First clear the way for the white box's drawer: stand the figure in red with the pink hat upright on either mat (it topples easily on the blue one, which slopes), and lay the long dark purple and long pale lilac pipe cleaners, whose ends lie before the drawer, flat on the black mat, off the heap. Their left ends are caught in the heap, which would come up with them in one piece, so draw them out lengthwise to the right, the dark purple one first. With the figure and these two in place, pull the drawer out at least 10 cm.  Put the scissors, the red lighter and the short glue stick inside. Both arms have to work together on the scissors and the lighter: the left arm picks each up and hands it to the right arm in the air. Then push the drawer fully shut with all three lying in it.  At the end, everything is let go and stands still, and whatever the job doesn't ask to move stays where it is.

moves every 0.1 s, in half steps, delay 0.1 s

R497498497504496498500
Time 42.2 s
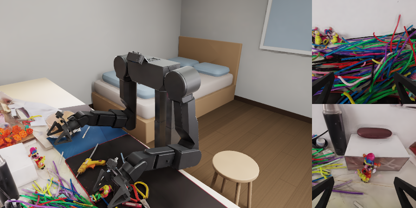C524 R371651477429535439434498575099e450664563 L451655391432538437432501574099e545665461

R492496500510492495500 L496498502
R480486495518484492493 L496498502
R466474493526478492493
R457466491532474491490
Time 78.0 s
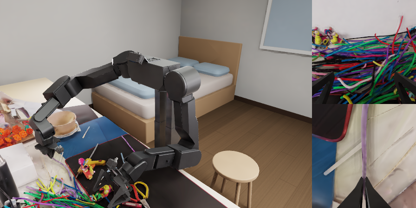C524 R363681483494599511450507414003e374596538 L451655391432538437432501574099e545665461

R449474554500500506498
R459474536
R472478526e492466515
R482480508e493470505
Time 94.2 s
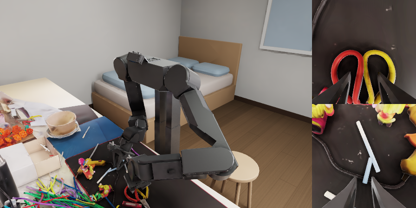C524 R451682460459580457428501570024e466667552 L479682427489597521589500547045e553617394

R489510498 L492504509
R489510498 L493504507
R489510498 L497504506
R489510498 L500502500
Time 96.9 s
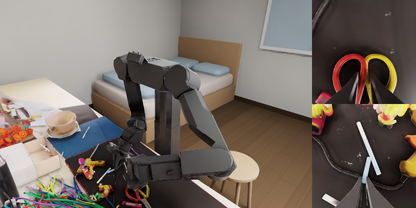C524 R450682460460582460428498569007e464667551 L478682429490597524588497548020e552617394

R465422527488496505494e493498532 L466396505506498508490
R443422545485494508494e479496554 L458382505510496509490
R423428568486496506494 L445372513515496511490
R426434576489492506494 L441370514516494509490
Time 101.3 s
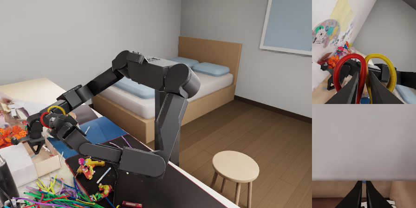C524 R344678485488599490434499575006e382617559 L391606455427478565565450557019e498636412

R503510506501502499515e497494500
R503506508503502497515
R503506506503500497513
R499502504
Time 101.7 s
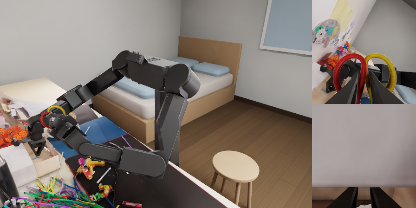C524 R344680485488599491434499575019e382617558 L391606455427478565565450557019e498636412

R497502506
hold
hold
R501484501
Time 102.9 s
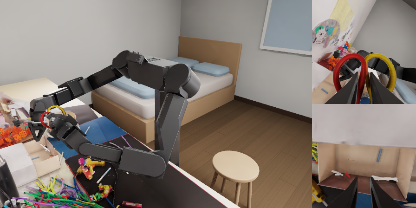C524 R352654482494592462430523568020e381608572 L391606455427478565565450557019e498636412

R573446488443482495500
R566450489442484496500
R562460491442484496500
R562476497444486493500
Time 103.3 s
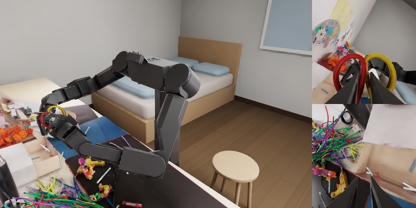C524 R366643477505567426424551541020e389612586 L391606455427478565565450557019e498636412

R558478498446486494500
R558478498445486496500
R556482494443488492500e551566509
R556490491444488487500e553582492
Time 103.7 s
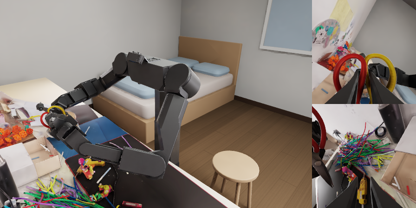C524 R379636476517531407422562506020e397619593 L391606455427478565565450557019e498636412

R556488486441488488500
R548486489443488489505
R542488486444488490505
R530494481447490490524
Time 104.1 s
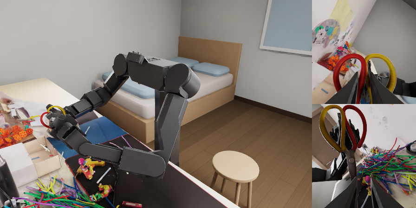C524 R392631473531488406428561468022e406634587 L391606455427478565565450557019e498636412

R519494476450490490522
R504498477464494492524
R493494478476498494513
R495498490489498498507
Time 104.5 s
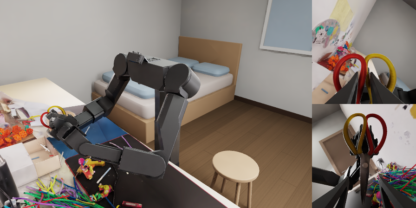C524 R397628471536458417433551445052e411645576 L391606455427478565565450557019e498636412

R497502492
R498500496
R500498497
R500496497
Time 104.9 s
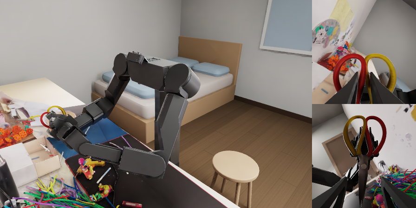C524 R396629470536455418434550444055e411646573 L391606455427478565565450557019e498636412

R501496496
R501496496
R503498497
hold
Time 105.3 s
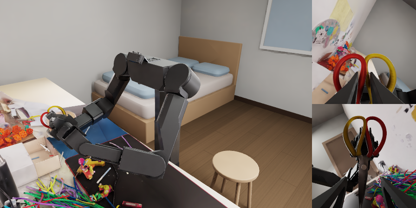C524 R396628470536455418434550444055e410646572 L391606455427478565565450557019e498636412

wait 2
R504496493
R509494484
R520484469
R527476457
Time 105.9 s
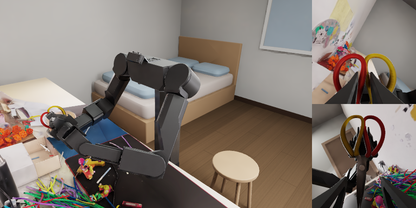C524 R396629467535456418434551445055e411647571 L391606455427478565565450557019e498636412

R528470463
R521472471
R513482482
R512486489
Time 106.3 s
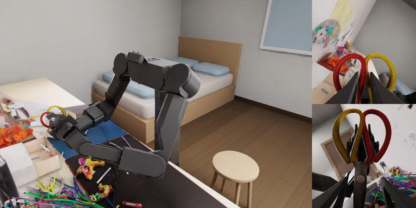C524 R400625460535455418434551444055e412649566 L391606455427478565565450557019e498636412

R507492495
R506494500
R503496500
R503496500
R503496500500500500460
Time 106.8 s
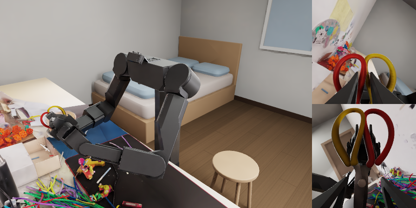C524 R401625459535455418434550444055e412649565 L391606455427478565565450557019e498636412

R503496500500500500460
R504496501499500501460
R500502500500502500476
R500502500500500500476
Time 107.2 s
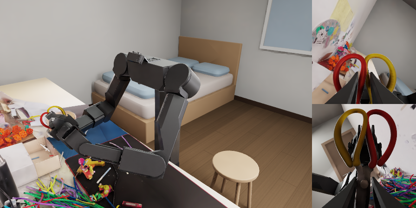C524 R401624459536454418434550443025e412649565 L390606454427478565565450557019e498636412

R501502501500500500476
L501502501500500500527
L500502503500500500527
L499502501500500500525
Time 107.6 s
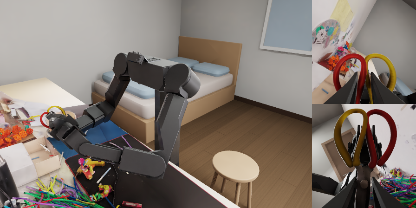C524 R401624459536454418434550443025e412649565 L390606454427478565565450557031e498636412

L500502500500500500506
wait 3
R496500504 L505500494
R491500510 L511500485
R476500527507500501490 L528504469497500497500
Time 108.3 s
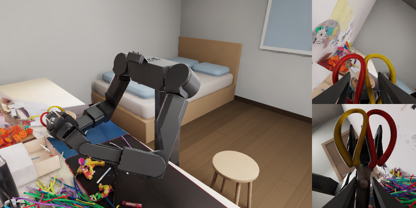C524 R401624459536454419434550443025e412649566 L391606455427478565566450557045e499636411

R462500539511502502490 L547508451495498493500
R446502559528502514490 L575520438482496484500
R444496568539500519490 L591532444472498475500
R448500566550500526490 L609536450464498468500
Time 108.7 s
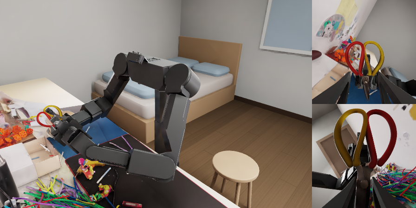C524 R393625466536467413432555451025e407642574 L400610446425492566560449562045e509633405

R456506555554500527490 L614540457460498464500
R467510537554498524490 L620540465457502464500e611448457
R467508527552498526490 L619544467457502461500e603446466
R470512524551498527490 L610550464460500464500
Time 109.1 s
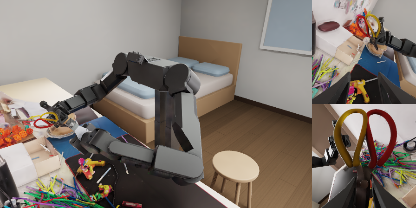C524 R384630476538510408423559475025e397624588 L421620435427531561545455577045e531623395

R470516524551498527490 L607554459459500465500
R467518524552498526490 L600574458461500465500
R466518523552500526490 L594586464464500465500
R466516523552500526490 L593596465467498465500
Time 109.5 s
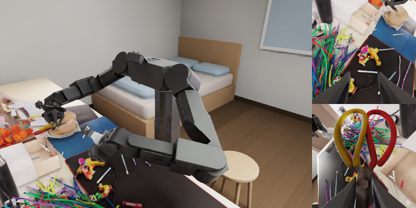C524 R378637481533551421414551497025e391612590 L441632425438564545534470589045e547613391

R467516524552498526490 L592598467467500465500
R466514523552498526490e474476472 L593596465468500463500
R464516522551500524490e473474467 L590596463468498463500e540490509
R468518517549500523490 L587592466471498466500e536496511
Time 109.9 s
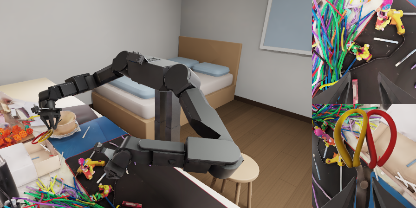C524 R370643487520584449406532515025e386606585 L458652415456587524526487596045e556608391

R471522514552498523490 L581586473474498469500
R471522511549498520490 L564564477479498476500
R468522512545500519490e467456446 L546542488491500483500
R474516508533502514490e471444460 L525522493494500492500
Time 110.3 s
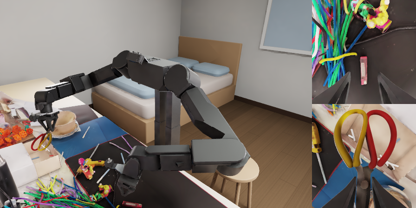C524 R365648491506599484403510521025e381602577 L470666409472596508524499597045e560608393

R477508514525502511490 L515510495
R482502511512502505490 L510506501
R486498506 L508506500
R490498505 L508506500
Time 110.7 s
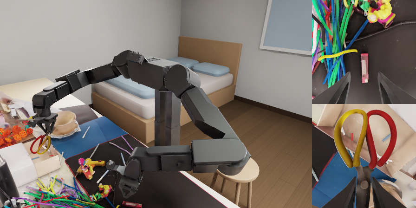C524 R362650492500600498402501522025e377596571 L472667409474596506524501597045e561608393

R492496503 L508504500
R492496503 L506502500
R494496503
R497498503
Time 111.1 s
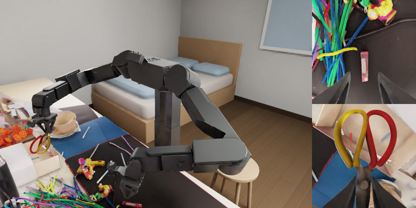C524 R362650492500600498403501522025e377596571 L473668409475597505524501597045e561607393

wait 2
R500508500 L499508501
R499518501 L499516501
R493536499499496501490 L494536503501498499500
R487552496499490501490e494486486 L490552502
R478562488497484497490e489484474 L483558507503496500500
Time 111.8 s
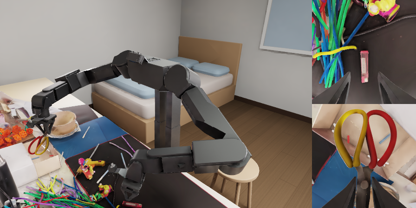C524 R360653491498600495402499520025e377595570 L473672408475597505523501597045e561608393

R465554485499478499490 L481554510
R453542471492480500490 L483542507
R459544465490478502490 L486532504
R467544473492478500490 L488520505
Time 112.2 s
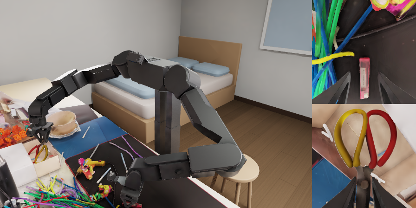C524 R355663487500600490400500501025e375595565 L472681409476597505522501598045e559613394

R474540482490480499490 L488514505
R479532487489480501490 L488508505
R485530489487480499490 L489506506
R492530488487478499490 L489504506
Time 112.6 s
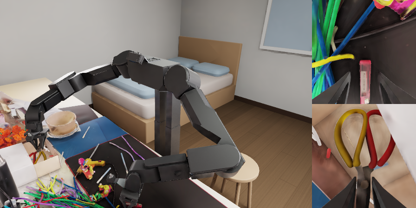C524 R350670483502598482401499484025e375597559 L471682409476597505521500598045e558614395

R494532489489478498490 L490504505
R497532489489478498490 L490504505500500503460
R494530489489480498490 L493502505500500503460
R497522492491486498490 L497500503500500500469
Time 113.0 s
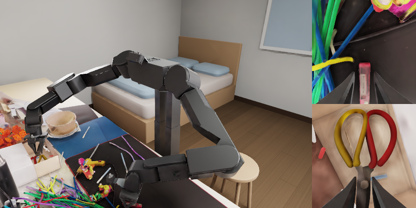C524 R349676481507596473406497466025e374598556 L471683409475597505522500598024e557615395

R495514493496494499490 L496500502500500500484
R500506494 L496498502501500501484
R501504496 L496498502500500500484
R504504496500500500514 L497490500
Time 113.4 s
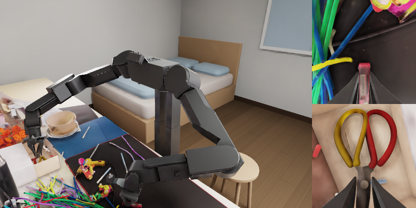C524 R348678481509595470408497462025e374599554 L471683409475597505522500598017e557615395

R504504496500500500510 L497480500
R504504496500498500509 L490450505502502504490
R506504497 L485426511505502507490
R503488497 L458386516508502515490
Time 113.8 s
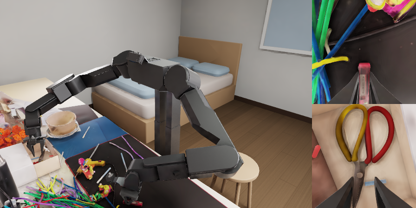C524 R348678480508595470408496462034e374598554 L470680412477597508522497598017e557615394

R503472500 L447366520510502519490
R501432499497500497500 L434360529513502525490
R506400497494500497500 L428362541517504526490
R513390501484502491500 L414376554520506532490
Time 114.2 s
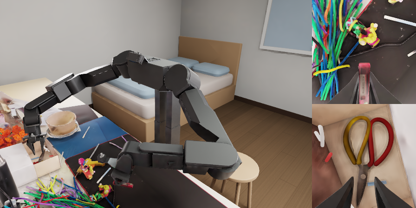C524 R351671479511595471408499461034e374597555 L460658416467593518521488597016e553612392

R533396500476502479500 L405388560525506536490
R555408496469502469500 L404402565529506534490
R565410491461504462500 L403406563530504535490e425522500
R571426496460504458500 L400410561530502535490e421524504
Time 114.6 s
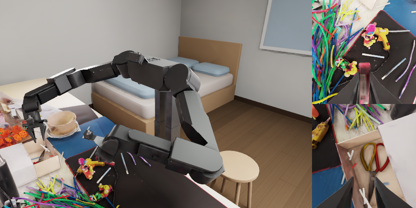C524 R359650476528584453408510463034e374591563 L442638429449578537528475593016e541617392

R571448502462504458500 L402416552530502532490
R573468506465504455500 L402420555533502532490
R571468508462502455500 L404420550532500534490
R568472508462504455500e523546540 L413440546536502535490
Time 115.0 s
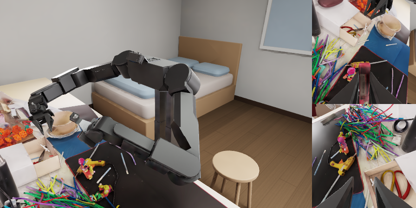C524 R373638473548553430412528460034e377594571 L422623442434553553537462585016e524624395

R566474508462506455500e526550537 L420458541539502538490
R570470506462504455500 L428488529544500537490e458574567
R570468503462502455500 L436512529547502534490e466580580
R561472495462502458510 L435520522547500532490
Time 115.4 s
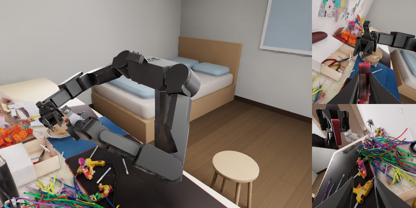C524 R385631472556514418422542454034e381603576 L407613453426514566554455571016e512635405

R553480486465502458510 L436518518541498532490
R540486479473500467511 L451516507531496522490
R528492484482500478506 L465520500520498510490
R507494495491502489500 L485512489507498504490
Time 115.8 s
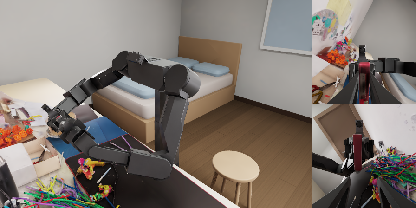C524 R394627469555483418433549445046e384612575 L397614460428480567566451557016e504645418

L492506485
L498498487
L499498489
L501498490
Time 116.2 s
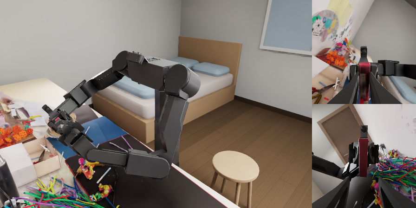C524 R394626469554479418434550444047e385614574 L395616459428478566566450556016e503646420

L501498490
L500498492
L501500493
L501502496
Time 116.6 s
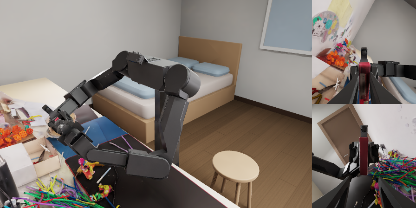C524 R394626469553479418434550444047e385615574 L395615459428478566566450556016e503646420

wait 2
R504500493
R511498485
R524492468
R540486455
R542482457496494502500
R534482466496496502500
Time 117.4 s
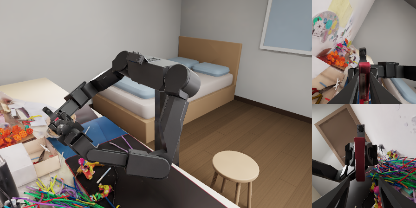C524 R398626463552479417434552445047e385617572 L395615459428478566566450556016e503646420

R520488478
R515484486
R508488491
R507488493
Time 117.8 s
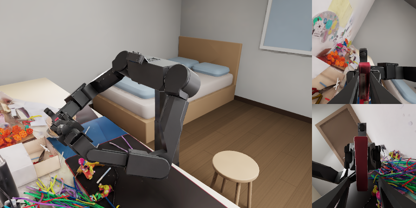C524 R401626460552478417435552445047e385618570 L395615459428478566566450556016e503646420

R504490493
R505488494
R504490493499498504460
R503488494499498504460
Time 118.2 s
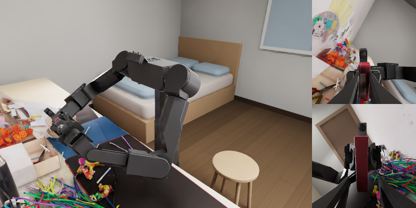C524 R401625460552478418435552445040e385618570 L395615459428478565566450556016e503646420

R503492497499498501467
R504498498500498500485
R501500499500498500485
R501498499499500501485
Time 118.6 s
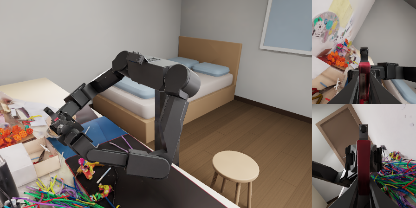C524 R401624459553478418434551444016e385618569 L395615458427478565566450556016e503646420

L500502500501500499527
L500502500501500499527
L500500503500500500523
L500498503500500500505
hold
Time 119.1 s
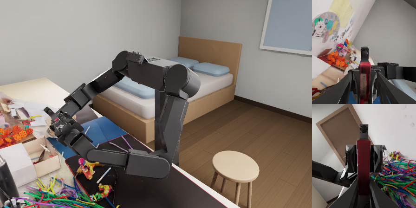C524 R401624459553478418434550444016e385618569 L395615458427478565566450557041e503646420

hold
hold
R495502506 L507498493
R489500512 L513500485
R474504525506500503490 L532502464
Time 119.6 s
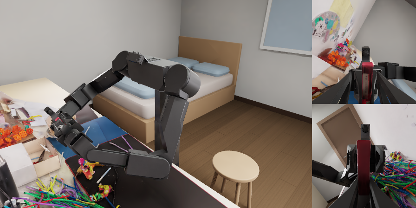C524 R402624460554478419435550443016e385617569 L395616457427479565565450557042e504645419

R461504537510500507490 L548502449
R438506554524502521490 L563514436500498500514
R430512563536502529490 L573520434501498501514
R425516562540502536490 L576526434500498500519
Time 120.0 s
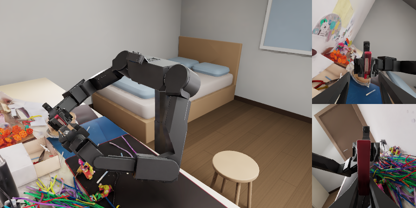C524 R397624467558491419432549445016e383611573 L405617448428478565566450556050e513644415

R426522555543500539490 L574526435500498500512
R426534544543498539490 L554518452500498500511
R417542538543500539490 L535514467501498499506
R410550534543502539490e491474492 L515506486
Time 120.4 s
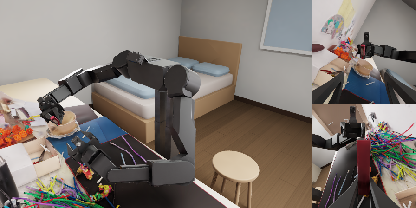C524 R385629476559531425421542456016e380597578 L417621437427478565566450557068e526643411

R410550537543502539490e492480488 L505504491
R411548533542502537490 L501502496
R412540529540500536490 L503502497
R419546524540498536490
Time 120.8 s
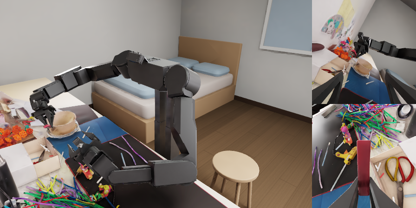C524 R368639483545568442411529465016e378592576 L419622436427478565566450557069e527643410

R423552525543498536490 L501502496
R425548524541498535490
R423548522540498536490
R433554509539498535490
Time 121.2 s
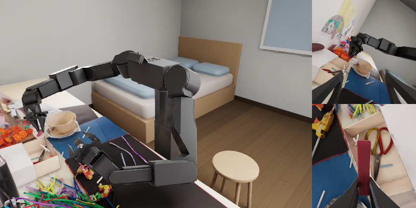C524 R353649489523592469406513468016e375589568 L419622436427478565566450557069e528643410

R442556499537498531490
R461544489527500521490
R474532490518502513490
R483516504510502507490
